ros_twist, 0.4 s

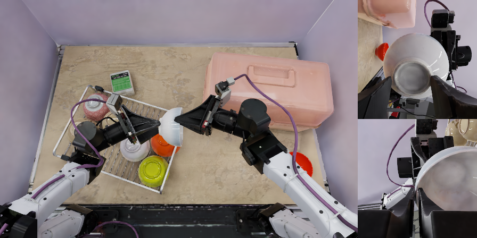R 282 -14 292, 40 90 -15, -7 -13 -99, 5. L 282 61 231, 48 -87 -5, 6 -2 100, 54. Camera 79 -16 847, 34 1 -94, 0 -100 -1

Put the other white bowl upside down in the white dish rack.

right_twist: {linear: {x: -0.002, y: 0.004, z: 0.002}, angular: {x: 0.00, y: 0.00, z: 0.01}}
right_gripper: {position: 0.019}
left_twist: {linear: {x: -0.001, y: -0.003, z: 0.000}, angular: {x: 0.01, y: 0.00, z: 0.00}}
left_gripper: {position: 0.037}
